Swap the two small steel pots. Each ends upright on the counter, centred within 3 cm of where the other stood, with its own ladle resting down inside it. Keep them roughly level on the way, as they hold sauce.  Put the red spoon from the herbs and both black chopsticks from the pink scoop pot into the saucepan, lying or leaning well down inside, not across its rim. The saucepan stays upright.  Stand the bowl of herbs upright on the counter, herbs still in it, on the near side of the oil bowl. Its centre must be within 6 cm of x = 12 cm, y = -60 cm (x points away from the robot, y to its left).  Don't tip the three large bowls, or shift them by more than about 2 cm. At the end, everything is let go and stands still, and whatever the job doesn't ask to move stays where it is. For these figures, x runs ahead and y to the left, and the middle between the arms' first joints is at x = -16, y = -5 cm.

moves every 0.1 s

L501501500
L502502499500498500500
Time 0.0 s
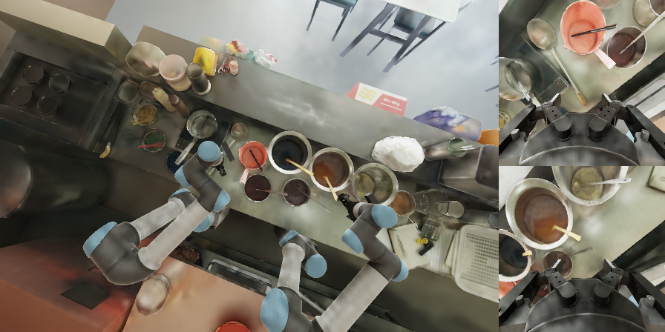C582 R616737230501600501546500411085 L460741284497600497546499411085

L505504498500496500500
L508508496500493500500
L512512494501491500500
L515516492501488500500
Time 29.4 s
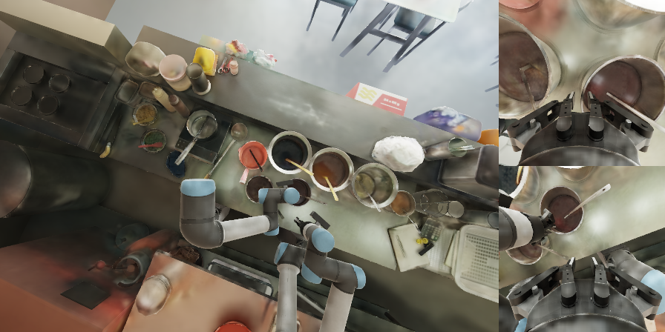C582 R566751207499600501574502433034 L552796245504600502598496518028

L469438530511487505506
L457439541514483507506
L454446543515482507500
L454453543515482507500
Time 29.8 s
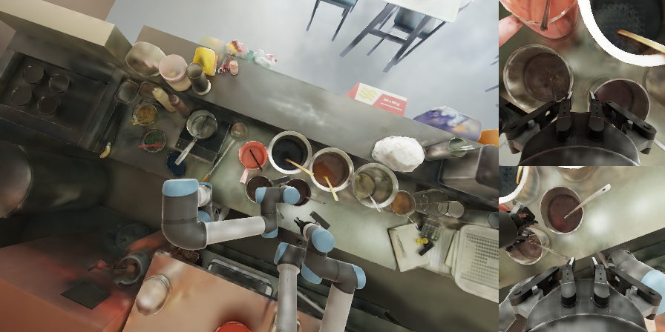C582 R566751207499600501574502433034 L544782254498599512596499529034

L466466531511487505500
L477478521508491503500
L487487511504495502500
L494493506502497500500
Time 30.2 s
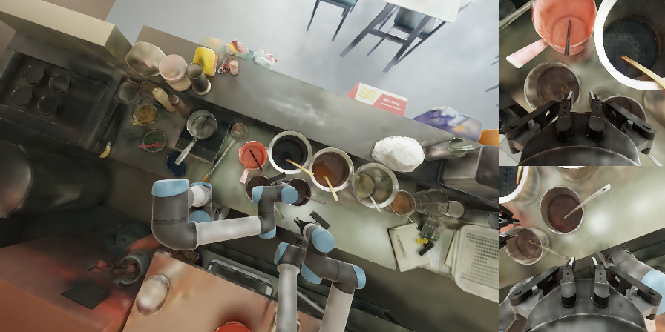C582 R566751207499600501574502433034 L537776260492598519593500538034

L497496503
L499497501
L500498501
hold
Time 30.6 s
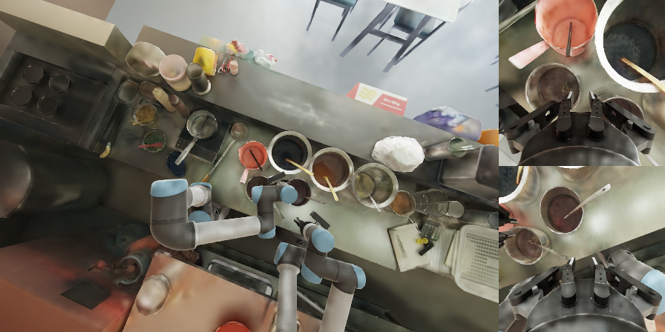C582 R566751207499600501574502433034 L537775260493598519592499539034

hold
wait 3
L483500522502499501500
L449499561504496503500
L430498579505495504500
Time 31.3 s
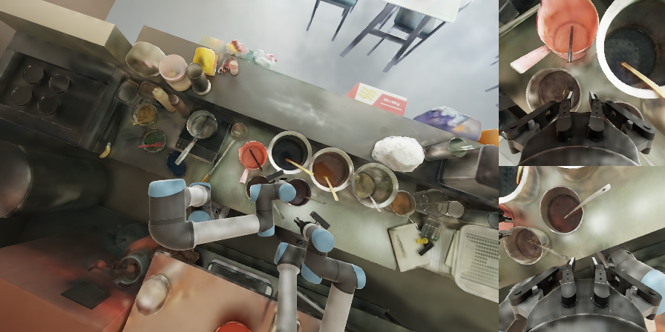C582 R566751207499600501574502433034 L533775266492598520592499540034

L437498570504495503500
L453498549503497502500
L472499527
L486500513
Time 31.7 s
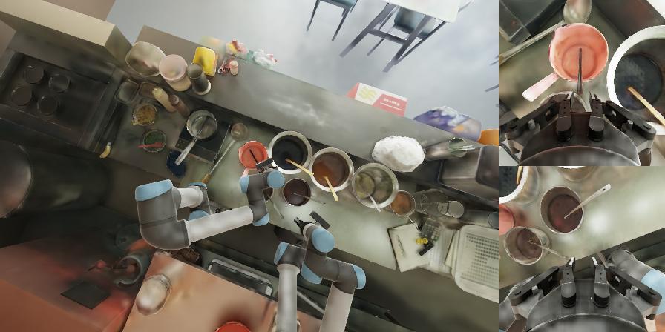C582 R566751207499600501574502433034 L520774279490597523590500543034

L493500506
L497500503
hold
hold
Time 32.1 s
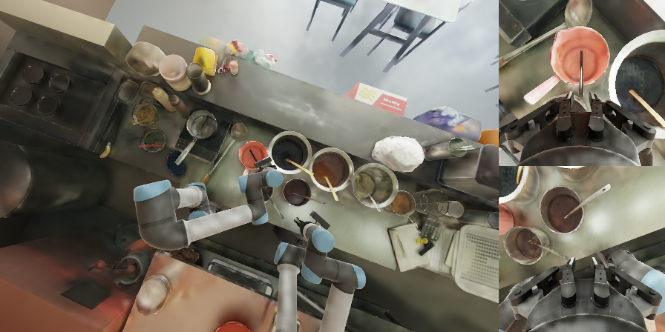C582 R566751207499600501574502433034 L519774281489597523590500543034

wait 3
L500506500
L499512502
L498517503
L497521504
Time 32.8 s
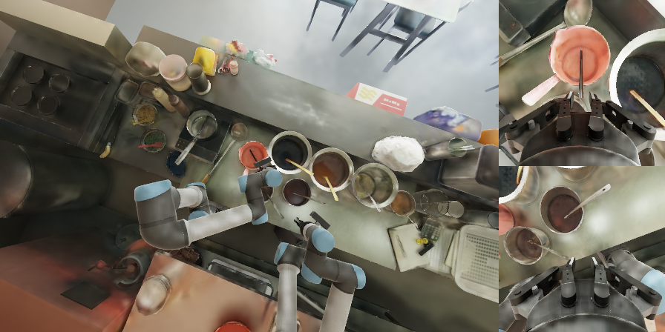C582 R566751207499600501574502433034 L519776281490597523590499543034

L497523505
L496524505
L496524506
L496524506
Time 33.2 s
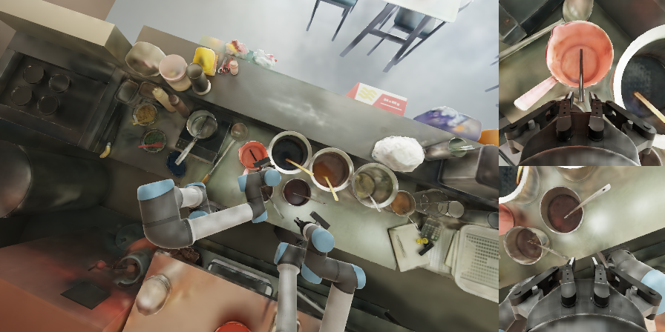C582 R566751207499600501574502433034 L518781282490597523590499543034

L496521505
L497517504
L498512503500500501466
L498508502500500501466
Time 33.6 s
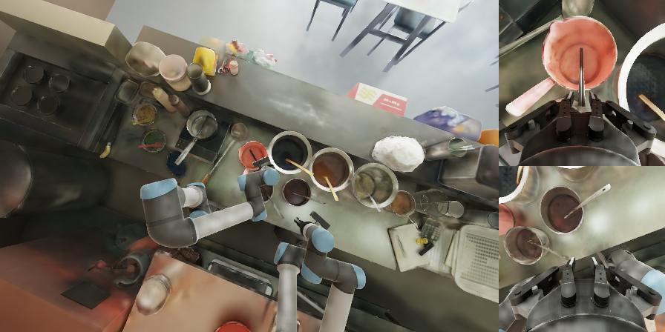C582 R566751207499600501574502433034 L517785283490597523590499543034

L499505501500500501466
L499504501
L499503501500500500475
L499502501500500500487
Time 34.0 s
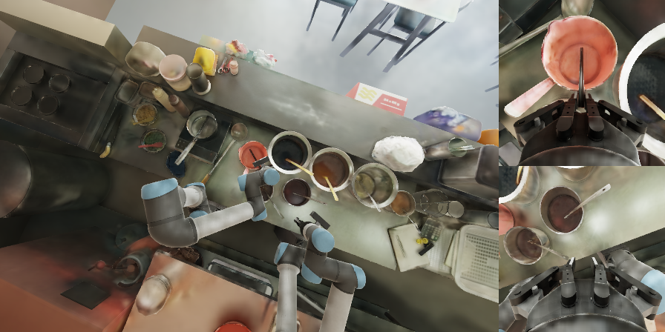C582 R566751207499600501574502433034 L517786283489597524590499543013

L499502500500500500487
L499502500500500500487
L499502500
L499502500
L498502500
L498502500
L498490499
L498478499
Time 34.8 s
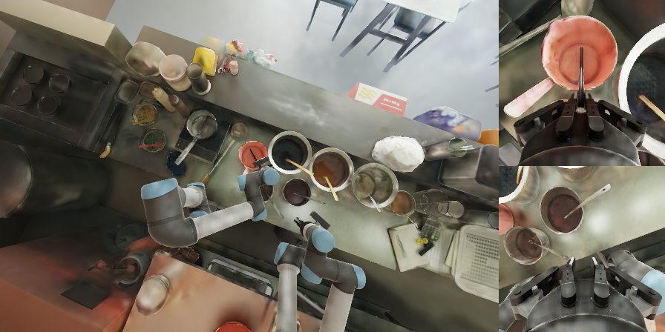C582 R566751207499600501574502433034 L517785283490597524590499543013

L499456499
L500437500
L499423501
L497415502
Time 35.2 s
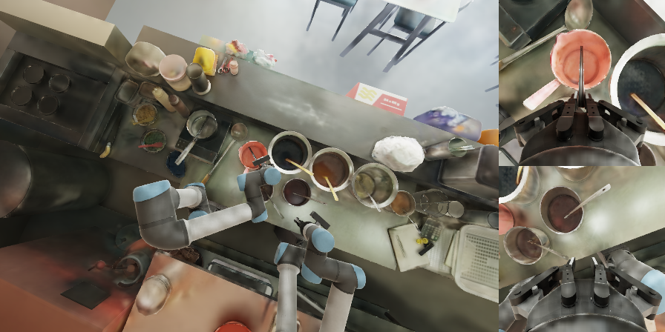C582 R566751207499600501574502433034 L517773283489597524590500543013

L483417507500505500490
L470422513501511500490
L455430519501517500490
L444438524502521500490
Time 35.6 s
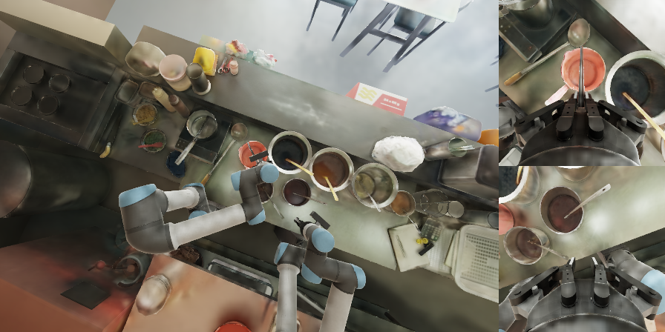C582 R566751207499600501574502433034 L511755286491596525593500536013

L437443527502523500490
L433447529502524500490
L431448530502525500490
L430449530502525500490
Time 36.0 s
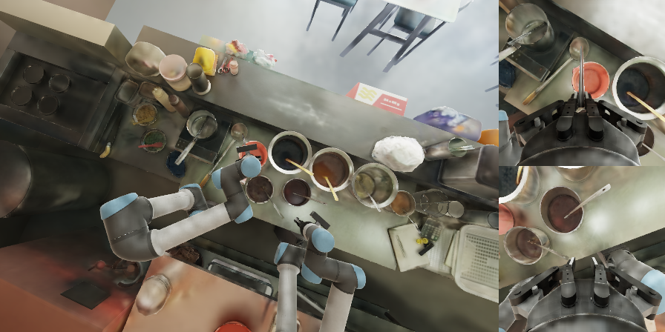C582 R566751207499600501574502433034 L495742293495596527599500516013

L447461522501519500490
L454466519501516500490
L461470516501514500490
L472478512501510500490
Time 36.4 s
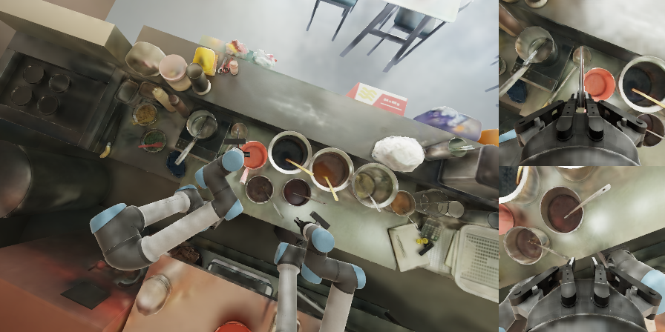C582 R566751207499600501574502433034 L483734298499596528600500501013

L481484508501507499490
L489490504501504499490
L495494502
L498495501
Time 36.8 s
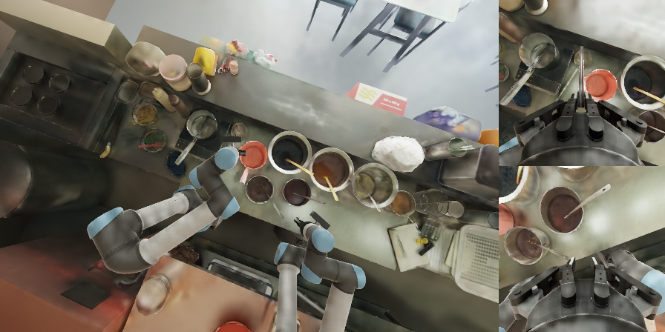C582 R566751207499600501574502433034 L479731300501596529600500497013

L499497500
L500497500
L500498500
hold
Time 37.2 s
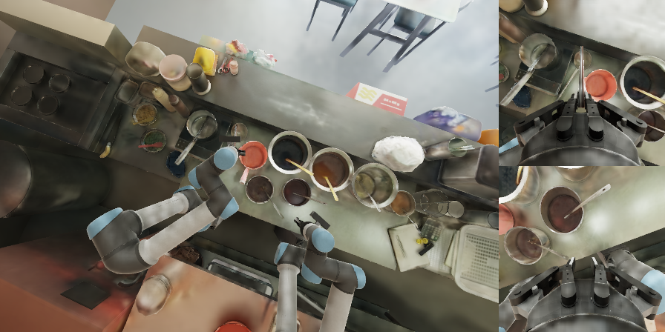C582 R566751207499600501574502433034 L479731300501596529600500497013

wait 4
L497503504
L485508513
L468516526499500501490
L446526538
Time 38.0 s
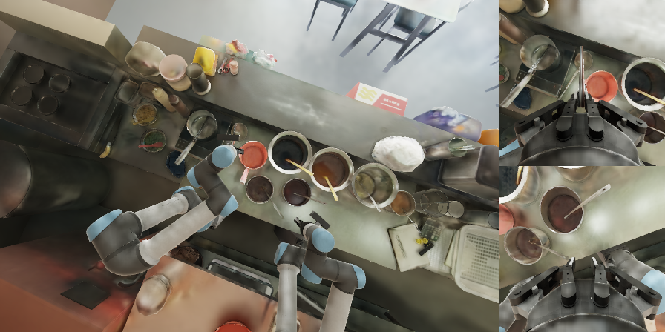C582 R566751207499600501574502433034 L476731303502596529600499497013

L425534547498500501490
L407540550
L395542548
L392541541
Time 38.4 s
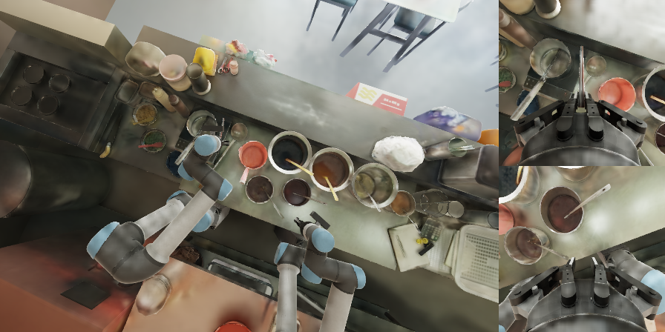C582 R566751207499600501574502433034 L456739314501596528600499497013

L400537531500500500490
L420529520
L445521511
L467514505
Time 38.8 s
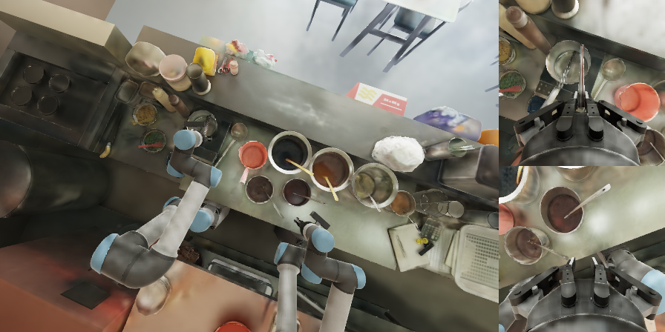C582 R566751207499600501574502433034 L436746321502596529600499497013

L483509502
L492507500
L496505499
L498504499
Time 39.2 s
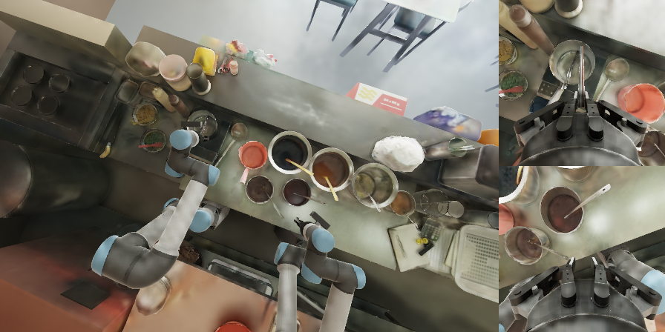C582 R566751207499600501574502433034 L433747321502596529600499497013

L500503499
hold
hold
hold
